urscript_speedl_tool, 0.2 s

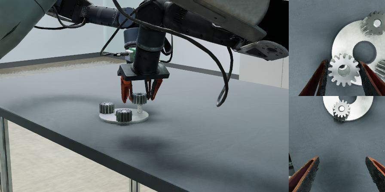R -12 256 1057, -16 91 39, 93 1 36, 65. L -14 301 1250, 9 91 -41, -97 -1 -23, 42. Camera 353, 0 23 97, 100 0 0

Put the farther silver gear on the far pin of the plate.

speedl(in_tool([0.000, 0.000, 0.000, 0.00, 0.00, 0.00]), a=5) # right
rq_move(71) # right
speedl(in_tool([-0.005, -0.002, 0.019, 0.00, 0.00, 0.00]), a=5) # left
rq_move(255) # left
